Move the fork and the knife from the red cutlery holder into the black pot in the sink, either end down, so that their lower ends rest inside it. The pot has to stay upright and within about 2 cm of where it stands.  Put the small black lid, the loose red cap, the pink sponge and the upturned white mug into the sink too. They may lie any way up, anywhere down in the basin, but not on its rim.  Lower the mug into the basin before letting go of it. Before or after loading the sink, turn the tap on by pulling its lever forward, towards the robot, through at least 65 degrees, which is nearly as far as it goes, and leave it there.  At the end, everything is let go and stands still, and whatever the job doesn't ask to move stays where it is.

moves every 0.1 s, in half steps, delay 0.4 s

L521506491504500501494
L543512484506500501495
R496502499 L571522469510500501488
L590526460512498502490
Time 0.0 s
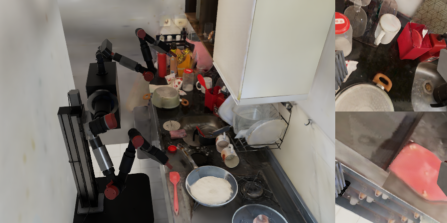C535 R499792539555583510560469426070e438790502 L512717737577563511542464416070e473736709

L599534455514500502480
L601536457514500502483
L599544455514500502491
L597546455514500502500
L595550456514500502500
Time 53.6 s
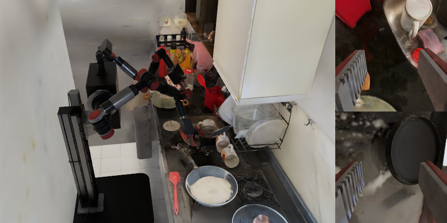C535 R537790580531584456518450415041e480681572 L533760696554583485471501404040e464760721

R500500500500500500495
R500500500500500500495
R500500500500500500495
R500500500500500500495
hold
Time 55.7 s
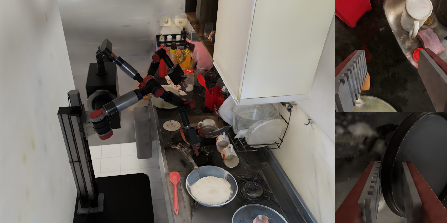C535 R543802572533583455518448416015e486689569 L533760696554583485471501404040e464760721

hold
hold
R493472509
R488442516
R478438541510492501489
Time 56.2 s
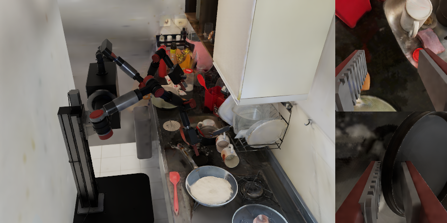C535 R544802571533583455517448416014e486689569 L533760696554583485471501404040e464760721

R471444563518486502491
R461460596528478504491
R454474619538470503491
R451478625540468503491
R455478625540468505491
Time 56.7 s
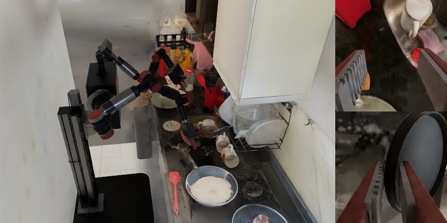C535 R540794576533585458520451415011e483682569 L533760696554583485471501404040e464760721

R458482630540466505491
R462486630538466505491
R470492629531464506491
R478498630529464506491e533542496
R499512629524464505491e543572512
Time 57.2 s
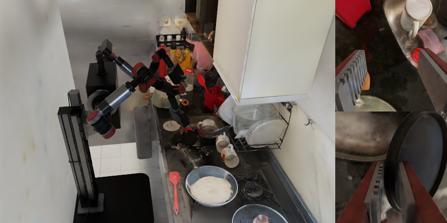C535 R527786610534594502547485413011e478671562 L533760696554583485471501404040e464760721

R515524627518462504491
R542538594504468503491
R558550566490476501491
R551538539488486498491
R531532526490490499491
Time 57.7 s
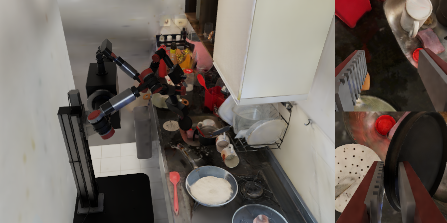C535 R523786645523590537576507435010e485682561 L533760696554583485471501404040e464760721

R516516512496496499491
R502504502
hold
hold
hold
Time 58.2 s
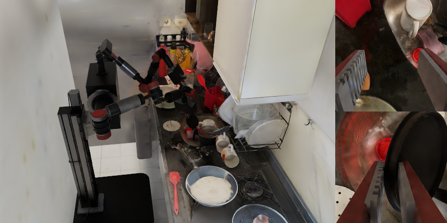C535 R535795659518592534586503449010e488706574 L533760696554583485471501404040e464760721

R503526496495488495491
R503550490491474493491
R501562492495482495491
R501568496498494500491
R500558498
R498544500
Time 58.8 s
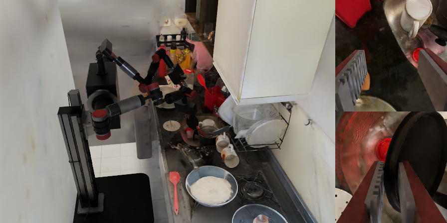C535 R535798659516593534589501455010e487709576 L533760696554583485471501404040e464760721

R500522500500500500525
R498506500500500500525
R500500500500500498518
R500500500498500498506
hold
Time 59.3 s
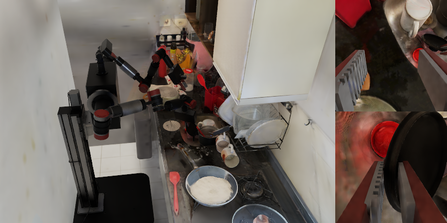C535 R535813658515593533592500460013e487719578 L533760696554583485471501404040e464760721

hold
hold
hold
hold
hold
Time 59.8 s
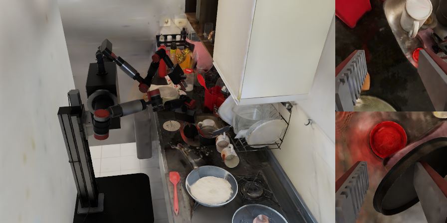C535 R535813658516593533592499460034e487719578 L533760696554583485471501404040e464760721

hold
R500472500
R502444500
R504416501
R500400502
R513410492499498496500
R527422481495496491500
R560438458485492476512
R587448439477488465512
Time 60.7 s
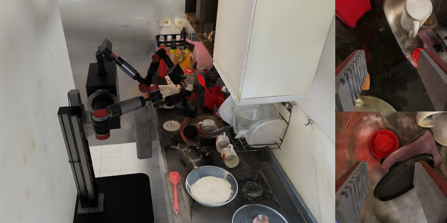C535 R536800657517593532592497460034e487711577 L533760696554583485471501404040e464760721

R600460429473488460516
R596472428473488460511
R604472429476486456518
R608470434478486455513
R610462448486490452506
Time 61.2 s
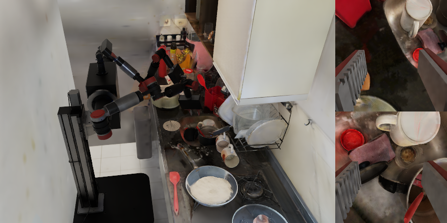C535 R546783650529593524592480467046e486699575 L533760696554583485471501404040e464760721

R615454459493490449500
R599448483507486448500
R589444502517484448500
R568440505519478450500
R545444508518472456500
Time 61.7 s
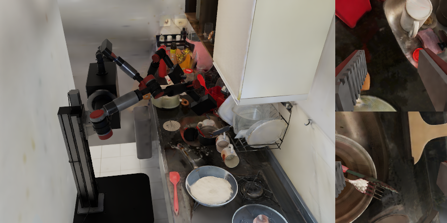C535 R579773631568573512574434485070e486693572 L533760696554583485471501404040e464760721

R533446509516468456500
R526448514518466458500
R520448517517466462500e541532437
R509456519516470470500e536532444
R502474516511480481500e523522465
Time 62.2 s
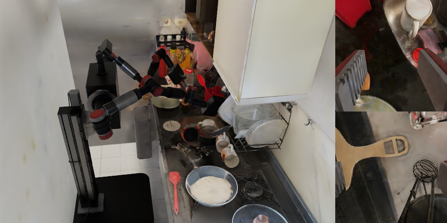C535 R598759629588537529543412481070e485691572 L533760696554583485471501404040e464760721

R499494504503494494500
hold
hold
hold
R521506511
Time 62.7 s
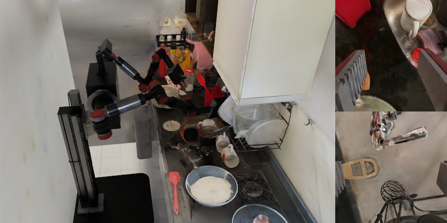C535 R601751630587514547527406478070e491696563 L533760696554583485471501404040e464760721

R542510520
R549514527
R553516527
R545516524
R536514521
R509510525502498502500
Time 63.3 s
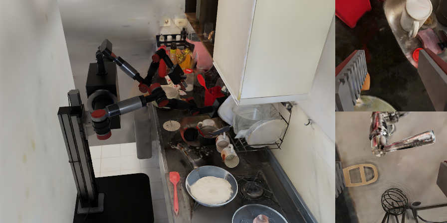C535 R607753634587513548527406478070e492703565 L533760696554583485471501404040e464760721

R484508530505494505500
R478504527502492502500
R476504525500490500500
R474510525500490500500
R477514521500492500500
